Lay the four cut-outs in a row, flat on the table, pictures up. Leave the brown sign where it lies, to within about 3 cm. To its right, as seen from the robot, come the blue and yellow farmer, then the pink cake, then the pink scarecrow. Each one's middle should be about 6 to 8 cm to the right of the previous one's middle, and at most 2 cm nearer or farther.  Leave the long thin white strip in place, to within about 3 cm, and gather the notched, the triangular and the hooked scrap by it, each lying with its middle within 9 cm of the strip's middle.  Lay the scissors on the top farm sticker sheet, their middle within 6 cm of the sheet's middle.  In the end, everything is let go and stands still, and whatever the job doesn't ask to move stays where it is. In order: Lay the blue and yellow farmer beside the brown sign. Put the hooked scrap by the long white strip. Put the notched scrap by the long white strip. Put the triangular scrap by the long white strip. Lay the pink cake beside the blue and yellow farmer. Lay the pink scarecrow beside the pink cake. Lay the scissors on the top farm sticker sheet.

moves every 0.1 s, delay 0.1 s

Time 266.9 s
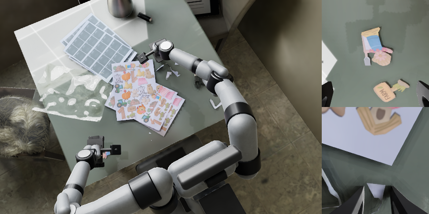C576 R495846398501600500455500589027e550759337 L426836280500600501505501400087e433718222

hold
R500494500
R500488500
R501485500
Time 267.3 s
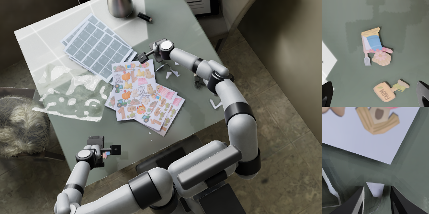C576 R494846398499600500455499589027e551759337 L426836280500600501505501400087e433718222

R502486502
R502486502500500499523
R503485500499500498523
R503483500500501499513
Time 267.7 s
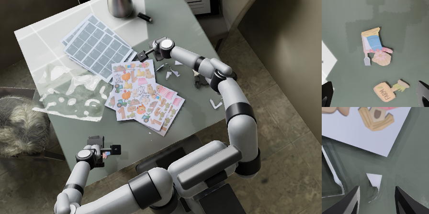C576 R494841398499600500454499589042e554757338 L426836280500600501505501400087e433718222

R502487501
R502495502
R502499500
hold
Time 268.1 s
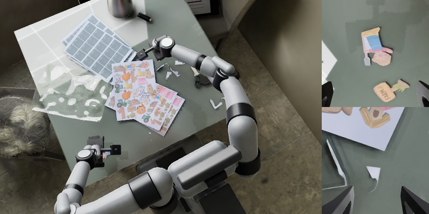C576 R494837399499600501455499589049e555755339 L426836280500600501505501400087e433718222

hold
hold
hold
hold
hold
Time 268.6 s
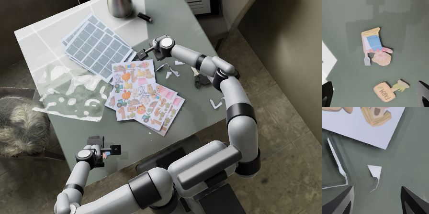C576 R495837398500600501455499589049e555755339 L426836280500600501505501400087e433718221

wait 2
L489498489499495500500e502497495
L461492463497483500500e508490483
L433482431496469500500e517482469
L419470410498461502500e524478462
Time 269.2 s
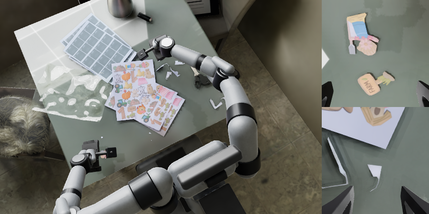C576 R495837398500600501455499589049e555755339 L414834267502600497526497403087e436715216

L432465415501464502500e525479465
L460474440502475501500e519486478
L487491472501490500500e509495491
L502499498
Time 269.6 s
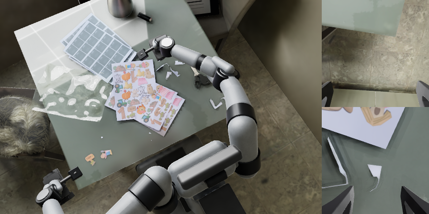C576 R495837398500600501455499589049e555755339 L393823243499600499559500419087e442709206

L502500506
L501499504
L500500503
L500500503
